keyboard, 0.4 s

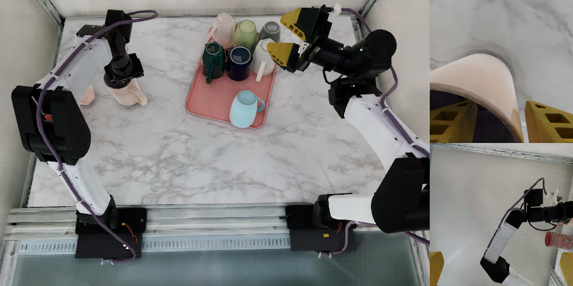R 135 458 398, -93 -12 33, -7 98 16, 93. L -270 723 461, -12 97 22, 93 3 38, 37. Camera 810, 0 95 32, 100 0 0

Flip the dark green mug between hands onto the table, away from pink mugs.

L> d6 r47 w1 e3 l1
